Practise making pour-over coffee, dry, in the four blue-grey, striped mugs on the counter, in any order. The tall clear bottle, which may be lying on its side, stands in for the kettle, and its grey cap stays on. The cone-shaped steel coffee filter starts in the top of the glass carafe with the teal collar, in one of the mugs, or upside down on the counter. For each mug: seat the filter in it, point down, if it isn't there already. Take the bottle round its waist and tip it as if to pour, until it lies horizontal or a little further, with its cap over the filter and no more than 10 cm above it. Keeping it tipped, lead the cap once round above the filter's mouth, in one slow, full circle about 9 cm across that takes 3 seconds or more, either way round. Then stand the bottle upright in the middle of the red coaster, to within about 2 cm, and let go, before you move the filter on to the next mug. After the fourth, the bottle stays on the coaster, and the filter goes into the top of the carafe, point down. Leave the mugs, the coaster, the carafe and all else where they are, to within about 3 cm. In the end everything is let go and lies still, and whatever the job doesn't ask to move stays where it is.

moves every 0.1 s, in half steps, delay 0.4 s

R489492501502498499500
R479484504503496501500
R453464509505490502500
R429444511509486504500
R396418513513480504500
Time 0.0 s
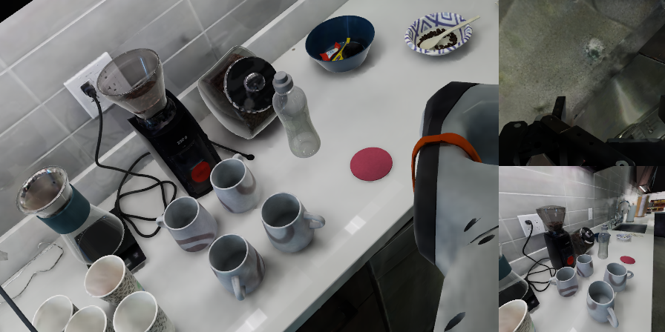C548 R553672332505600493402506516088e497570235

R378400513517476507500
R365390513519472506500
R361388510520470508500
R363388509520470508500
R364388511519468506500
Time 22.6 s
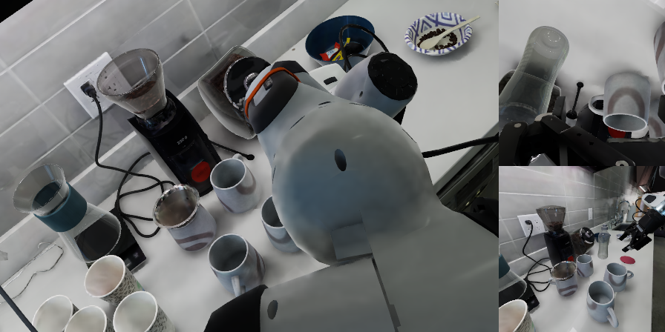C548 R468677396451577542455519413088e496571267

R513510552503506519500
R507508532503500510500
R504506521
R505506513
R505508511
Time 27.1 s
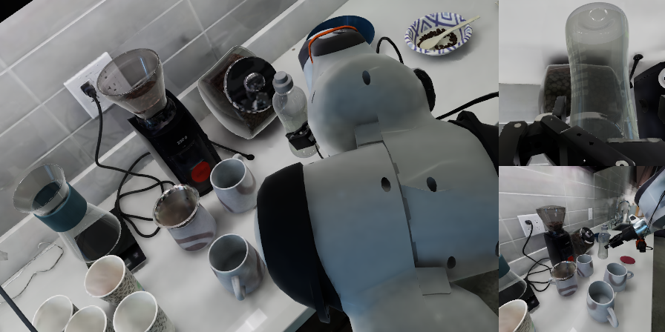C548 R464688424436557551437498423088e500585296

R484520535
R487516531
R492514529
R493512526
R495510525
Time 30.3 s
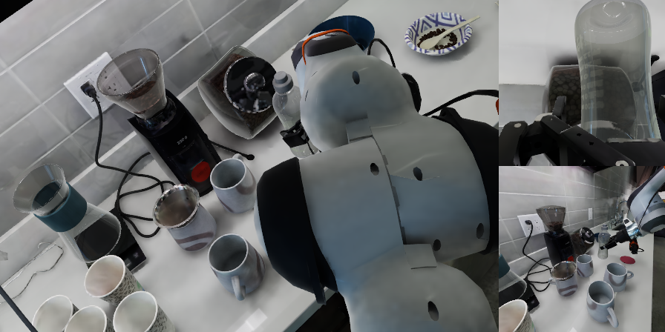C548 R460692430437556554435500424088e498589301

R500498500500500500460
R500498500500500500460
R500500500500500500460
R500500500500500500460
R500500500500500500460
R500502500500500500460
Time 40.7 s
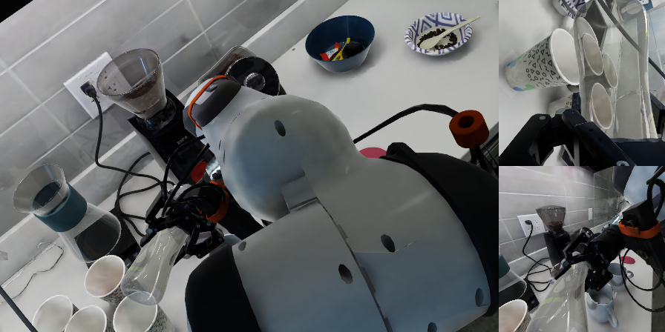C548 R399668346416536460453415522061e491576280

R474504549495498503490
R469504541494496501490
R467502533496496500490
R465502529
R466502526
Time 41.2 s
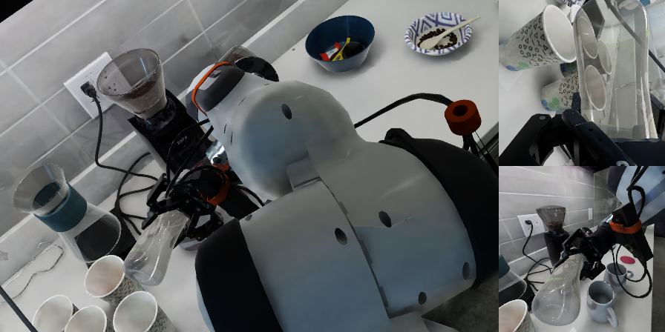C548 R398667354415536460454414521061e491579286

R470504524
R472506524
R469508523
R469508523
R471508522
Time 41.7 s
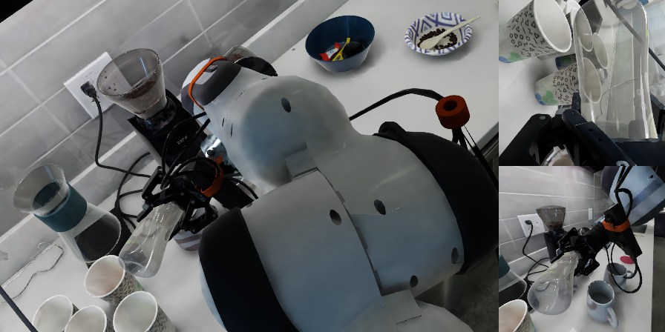C548 R395667358416535459454414521061e490581290

R476508519
R481508519
R482508518
R482508518
R481508516
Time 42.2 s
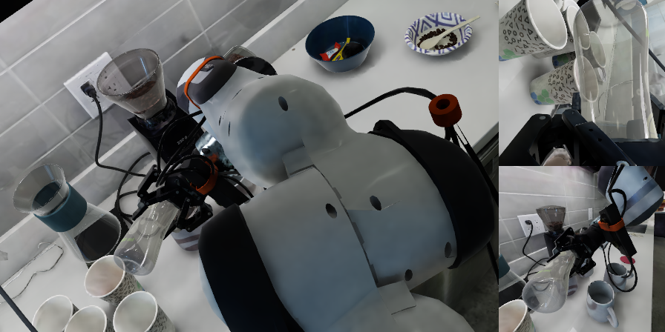C548 R393667359416534459454414521061e489582291

R485510514
R489508513
R495506507
R500502504
hold
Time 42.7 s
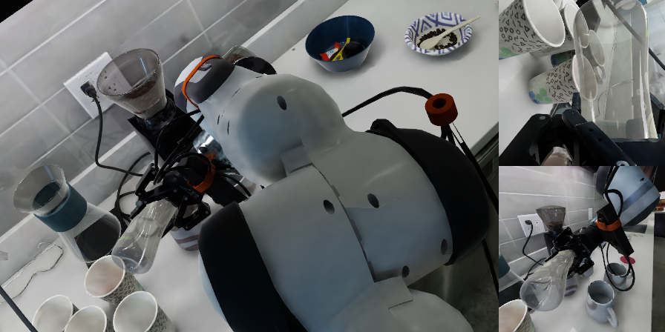C548 R392667360416534458454414522061e489583293

hold
R504498498
R503498496
R503498496
R503498496
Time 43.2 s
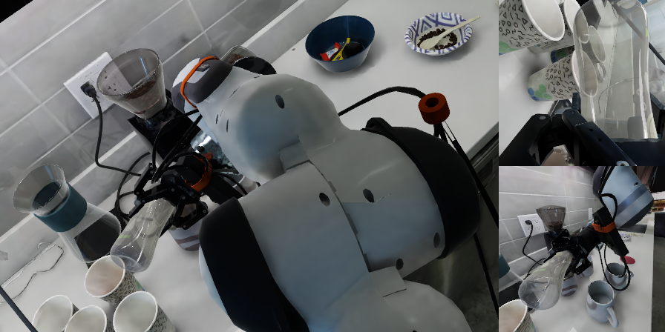C548 R390668362416534458454414522061e488585295

R503498496
R503498496
R500498496
R500498496
R500498496
R503500496
R503500496
R503502496
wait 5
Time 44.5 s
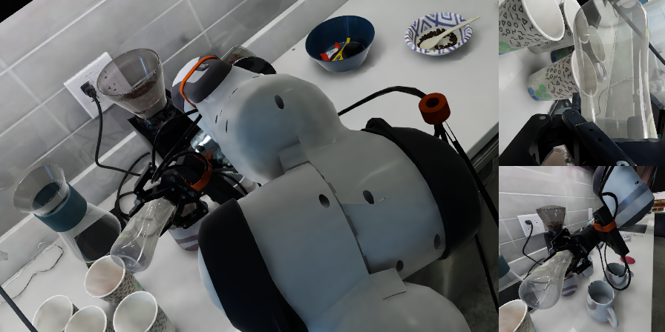C548 R391668361416535458454414522061e488584294

hold
R514496509505502502490
R525494514513502503490
R559488528530502505490
R587484538544502507490
R623478551558504508490
R647472559570504509490
R659476560578502507490
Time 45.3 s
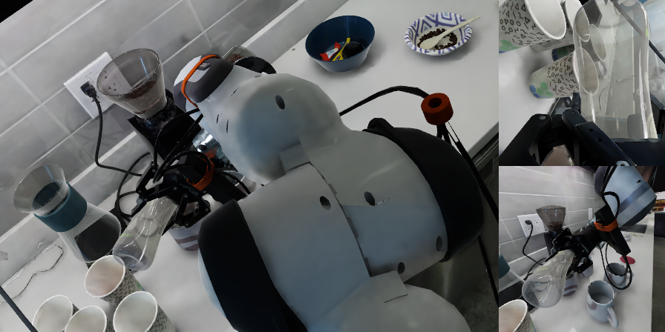C548 R393668363416536460454414520061e489583293

R663482558581500504490
R660494557580498499490
R658504558581498496490
R654514560581496492490
R654520560582494489490
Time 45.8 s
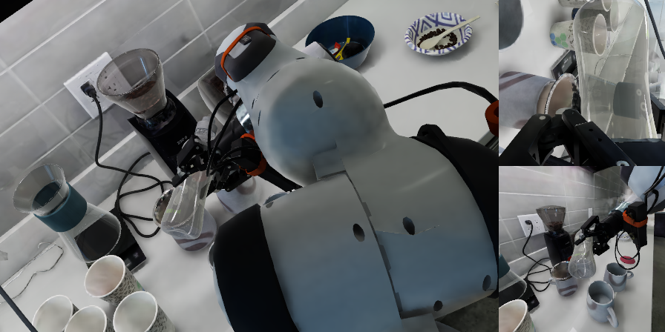C548 R417663375413544479458410488061e495578285

R653530561580492486490
R652534564579492482490
R647544564577492479490
R641548565574492478490
R632552565570492478490
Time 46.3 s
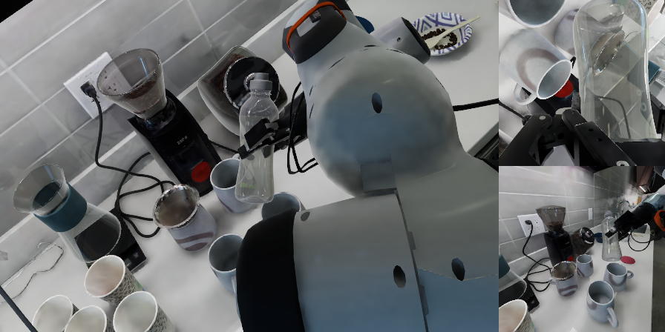C548 R448664388415552505454430446061e500575278

R625558568565492478490
R607564564557492480490
R594570560551492481490
R567568551540492486490
R546564546531494491490
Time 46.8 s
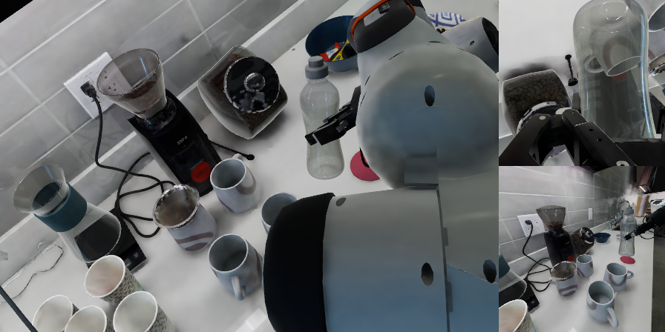C548 R478671399423558528448469421061e504575278

R525552539520494494490
R511542535513496498490
R504526529509496500490
R501514529510498502490
R500508527508498503490
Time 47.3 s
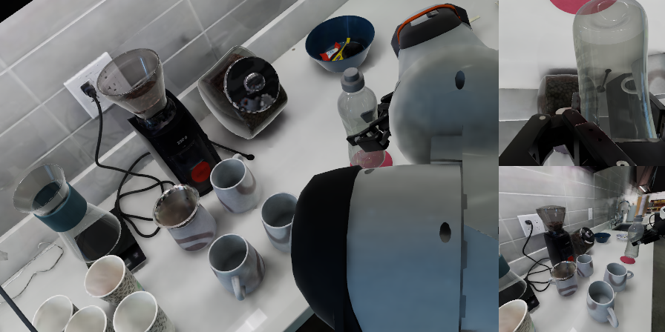C548 R493682404429558540448495415061e508578283

R502506526508498503490
R501506524507498501490
R501506524507498501490
R499508521
R499506516
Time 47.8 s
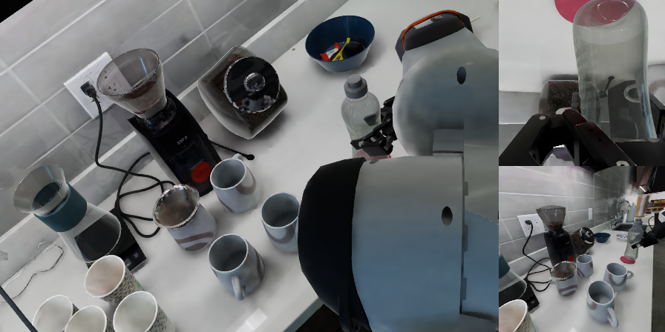C548 R494685405429558541449497414061e509579286

R500504509
R500500504
hold
R499496498
R498496496
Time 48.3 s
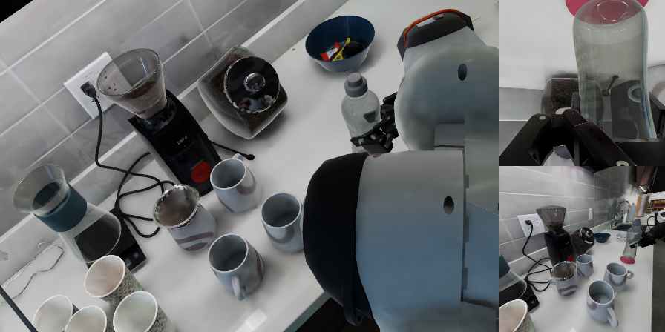C548 R494686408429556542449500414061e509581288

R498498496
R500498496
R500498496
R500498496
R500498496
R500498496
R500498496
R500498496
R500498496
R500498496
R500498496
R499500494
R500500496
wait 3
R500506500
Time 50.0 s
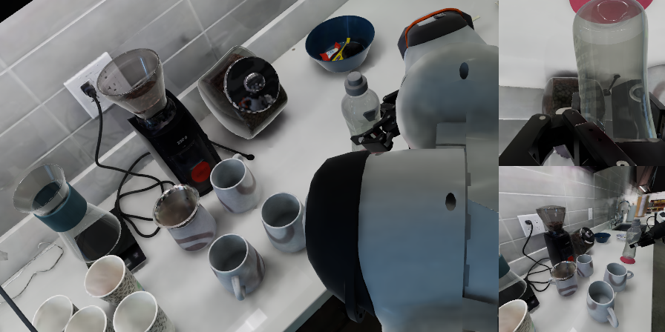C548 R494686408429556542450500414061e510581288

R500512500
R500518500
R501522502
R500524504
R502524508
R503528510
R504530512
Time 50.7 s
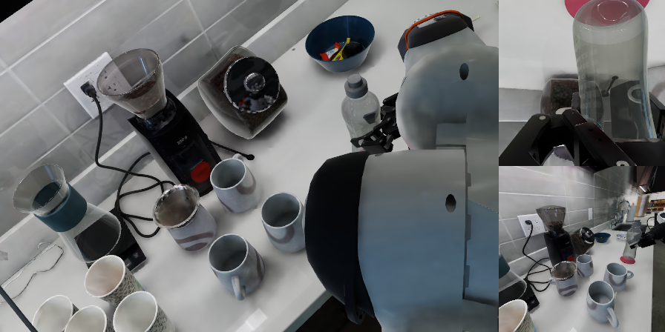C548 R494687407429556541450499414061e510581288

R502526513
R502522513
R502516513
R502514513
R502512513
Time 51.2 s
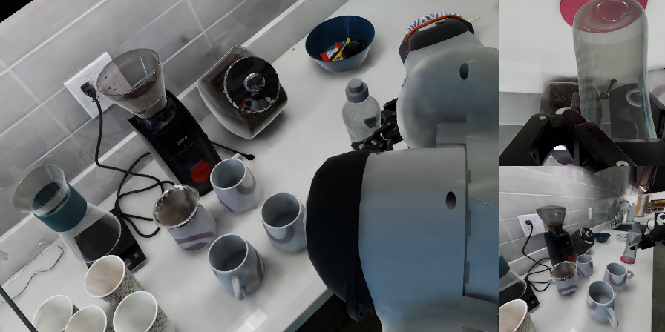C548 R494689407428556541449499414061e510581289

R502512513
R501508511
R501504511
R500504509
R501504506
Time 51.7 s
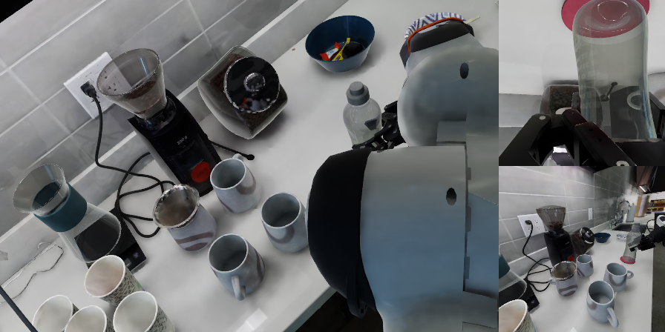C548 R494691407429556542449499414061e510582289

R500504504
R501504502
R501504502
R501504502
R502504499
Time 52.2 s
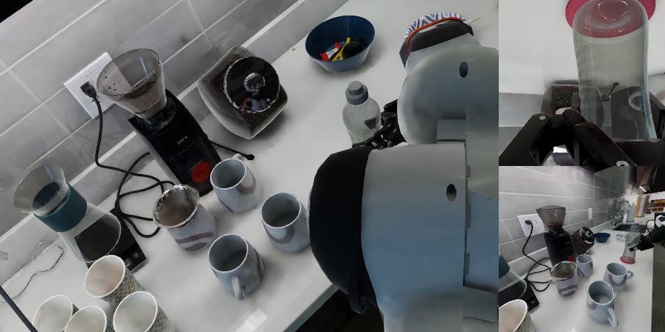C548 R494691408429556542450500414061e510582290

R502504499498500501527
R502504499498500501527
R502504499498500501527
R502500499500500500520
R501494497500500500510
R499490498
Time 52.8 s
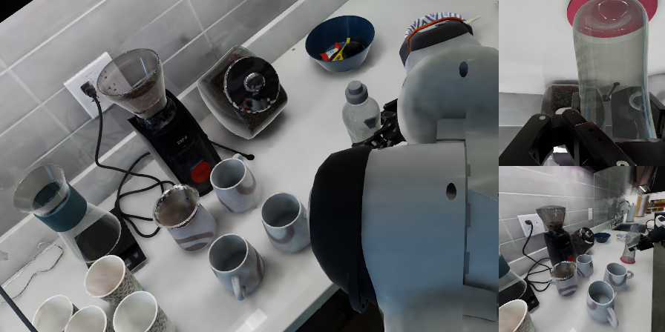C548 R494691408429556542450500414065e510583291

R498490496
R497492495
R497492495
R496492493
R498494492
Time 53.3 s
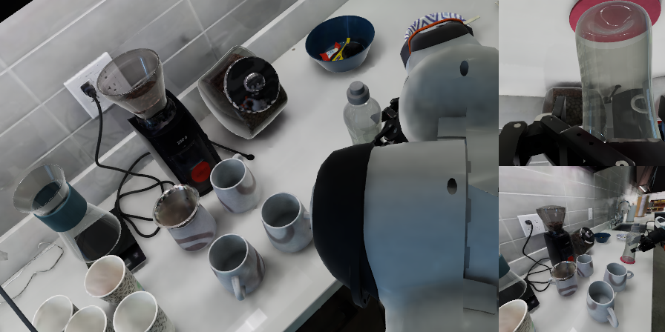C548 R495692409429556542449500414088e511583292

R498496492
R498498492
R504496487
R511490483
R530476476
R548464466
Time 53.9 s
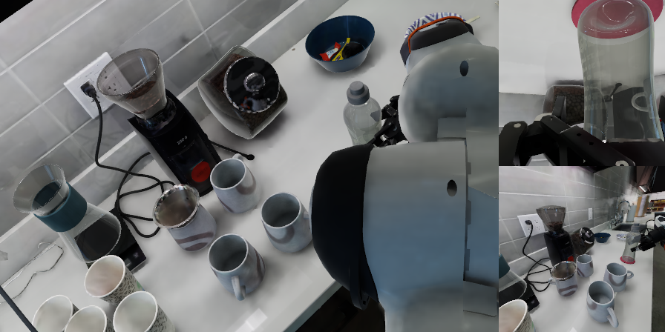C548 R495691409429556542449501414088e511583291

R561446453
R567432443494500501500
R549414434489504501500
R529400429483508502500
R490384424476514501500
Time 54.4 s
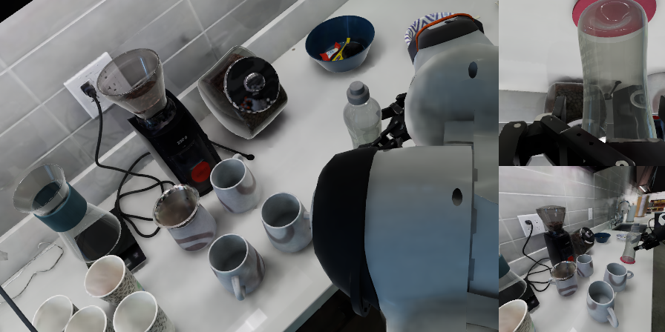C548 R499688407429556543449501414088e511581288

R463372420470518499500
R444362417465520498500
R431358414462522497500
R423364416461524498500
R418372419461526498500
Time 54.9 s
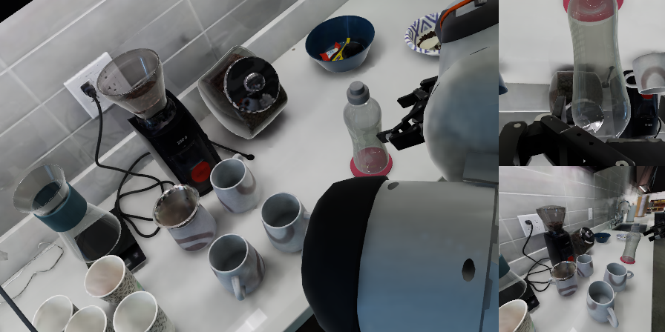C548 R507671398431558542444495417088e509575274

R405396425456530498500
R394418433453532497500
R374450443449536497462
R361472452445538497462
R356502464445538497466
